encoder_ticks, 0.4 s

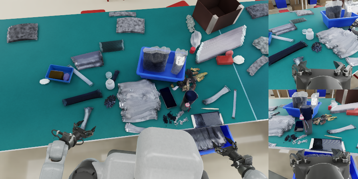R joints 83 -74 -85 115 4 -29 -79, 287 -460 181, 75 29 -59, 36 -93 -1, 89. L joints 120 -57 -71 -130 -34 31 28, 306 336 175, 74 -30 -61, -33 -94 5, 89. Camera -41 44 1384, 45 3 -89, 10 -100 2
2989,1201,1077,3361,2091,1719,1152,89,3409,1401,1238,564,1661,2401,2361,89

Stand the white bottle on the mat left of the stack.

2989,1201,1077,3361,2091,1719,1152,89,3438,1610,1255,677,1494,2389,2298,89
